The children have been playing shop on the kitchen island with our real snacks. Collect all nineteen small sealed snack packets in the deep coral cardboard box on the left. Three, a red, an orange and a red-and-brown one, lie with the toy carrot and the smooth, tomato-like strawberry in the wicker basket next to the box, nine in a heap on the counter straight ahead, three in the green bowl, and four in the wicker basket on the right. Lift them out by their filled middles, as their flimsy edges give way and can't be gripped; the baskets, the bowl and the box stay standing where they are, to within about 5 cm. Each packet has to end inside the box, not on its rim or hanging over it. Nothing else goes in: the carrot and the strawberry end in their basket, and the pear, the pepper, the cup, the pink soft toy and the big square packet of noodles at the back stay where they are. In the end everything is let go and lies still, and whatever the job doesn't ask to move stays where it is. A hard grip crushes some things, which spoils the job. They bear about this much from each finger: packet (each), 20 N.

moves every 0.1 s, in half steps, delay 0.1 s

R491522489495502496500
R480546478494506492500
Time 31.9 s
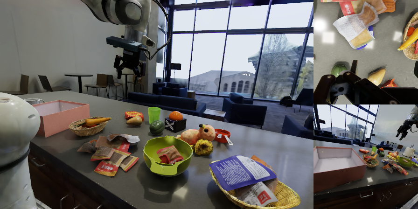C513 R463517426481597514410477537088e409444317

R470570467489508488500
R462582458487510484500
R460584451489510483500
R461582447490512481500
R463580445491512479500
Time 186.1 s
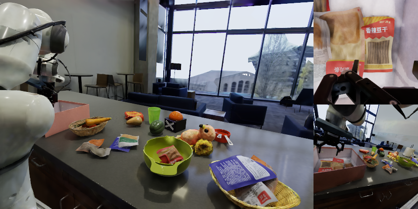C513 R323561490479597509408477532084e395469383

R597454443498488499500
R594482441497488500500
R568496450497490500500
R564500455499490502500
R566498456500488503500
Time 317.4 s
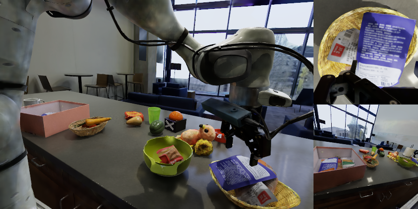C513 R562562353510599506471497596088e445453341

R506502500
R505502497
R505502497
R506502500
R506502500
R506502500
R506502500
R506502500
R506500500
R504498501
R504498501
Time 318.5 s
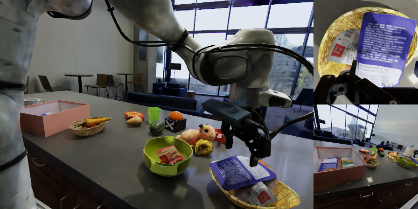C513 R563562353510599506471497596088e445454341

hold
hold
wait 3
R498506499
R498512499503502500500
R500518497506502500500
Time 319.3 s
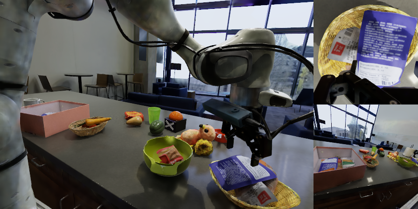C513 R563562353510599506471498596088e446454342

R500520497507504498500
R501522496508504496500
R501524496508502496500
R497524497508500496500
R496526499508500496500
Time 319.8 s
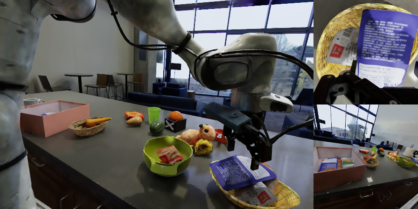C513 R564565353510599508474495597088e447455342

R494526500508498496500
R495526503510498498500
R495526503510498498500
R496524502508498496500
R496524502508500496500
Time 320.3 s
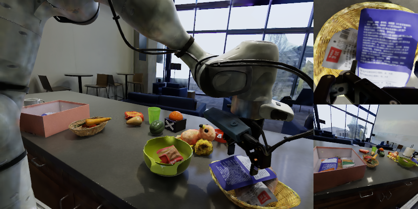C513 R565569354511599512476491597088e449456343

R494520500505498497500
R494522500505498497500
R496522502
R495524503
R495524503
